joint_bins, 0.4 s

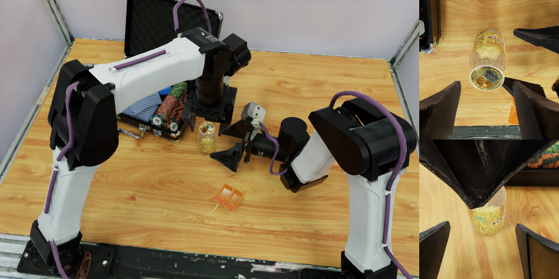R joints 27 123 36 81 -49 -3, 321 -6 51, 25 97 -7, 97 -25 -3, 77. L joints -41 124 112 -69 -9 -35, 329 30 107, 20 2 -98, -8 -100 -3, 63. Camera -110 -17 719, 55 5 -84, 10 -99 0

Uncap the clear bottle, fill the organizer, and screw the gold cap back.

133 134 135 130 131 131 227 128 128 124 132 127 127 176
